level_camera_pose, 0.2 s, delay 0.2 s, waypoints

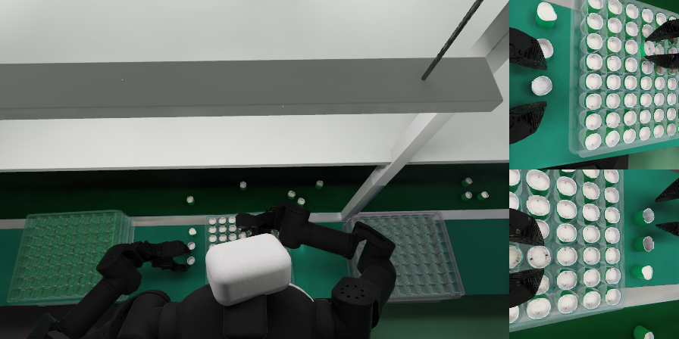R -40 1290 292, -50 87 -3, -6 0 100, 30. L -247 1271 197, 50 86 3, 7 0 -100, 42. Camera 1334, 0 91 41, 100 0 0
R490823323450587497494500600030 L438818299550586503507500400042

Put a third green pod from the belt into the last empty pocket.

R490824323450587497495500600018 L438816299550586503507500400043
